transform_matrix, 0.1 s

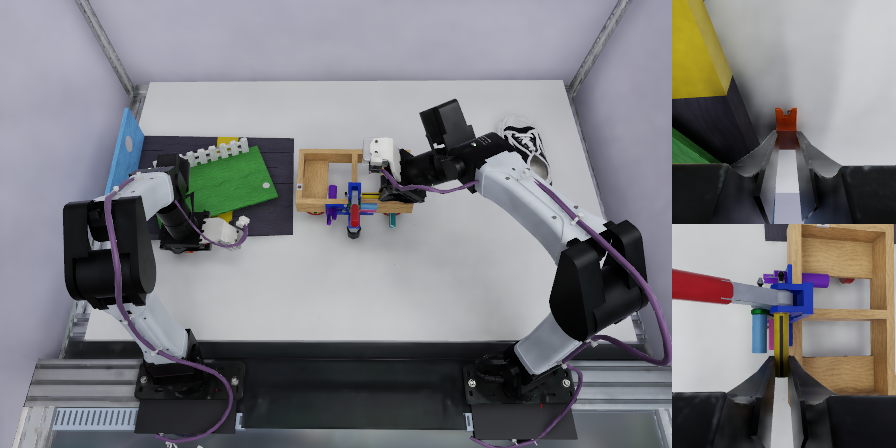R 314 -56 176, 12 77 -63, 99 -2 16, 11. L 280 370 14, 0 -3 -100, -100 4 0, 14. Camera -181 12 955, 48 2 -88, 1 -100 -2
right matrix: -0.112 0.987 0.116 0.314 0.641 -0.017 0.767 -0.056 0.759 0.160 -0.631 0.176; gripper: 0.011
left matrix: -0.036 -0.999 0.000 0.280 -0.999 0.036 -0.027 0.370 0.027 -0.001 -1.000 0.014; gripper: 0.014

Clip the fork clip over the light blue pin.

right matrix: -0.109 0.987 0.120 0.315 0.644 -0.022 0.764 -0.058 0.757 0.161 -0.633 0.175; gripper: 0.000
left matrix: 0.002 -1.000 0.022 0.278 -0.998 -0.004 -0.059 0.363 0.059 -0.022 -0.998 0.050; gripper: 0.000
